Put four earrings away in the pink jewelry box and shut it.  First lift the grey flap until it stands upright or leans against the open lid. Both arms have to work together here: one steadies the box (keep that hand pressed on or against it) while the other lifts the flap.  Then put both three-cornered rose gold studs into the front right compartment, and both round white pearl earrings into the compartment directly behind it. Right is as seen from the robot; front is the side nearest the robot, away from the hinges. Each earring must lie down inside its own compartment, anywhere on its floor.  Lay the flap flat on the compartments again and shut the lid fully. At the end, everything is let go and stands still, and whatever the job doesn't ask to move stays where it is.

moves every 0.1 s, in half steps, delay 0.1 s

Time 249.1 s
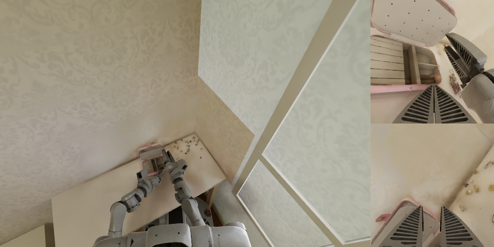C551 R463783419462515591558581511037e524760260 L459795387538557573581442503000e403757246

L497506497
R500500494500496500500 L497506497
R501500487500492500500 L497506497
R491502486499488497500 L497506497
R483506489499488497500 L497506497
R485502494500490500500 L497506497
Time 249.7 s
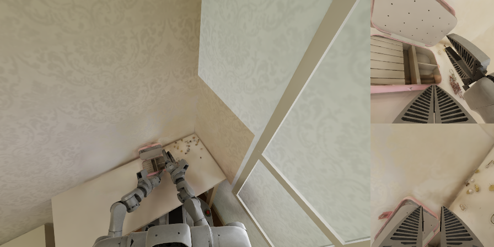C551 R462783418457516589558580514037e526761261 L459795387538557573581442503000e403757246

R489500500500494500500 L497506497
R488502504500494500500 L497506497
R487502506500494500500 L497506497
R491502507 L497506497
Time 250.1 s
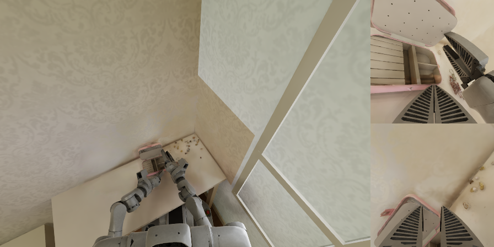C551 R460783419453515587557580516037e528761263 L459795387538557573581442503000e403757246

R491502507500496500500 L497506497
R492502505 L497506497
R493500502 L497506497
R494500498 L497506497
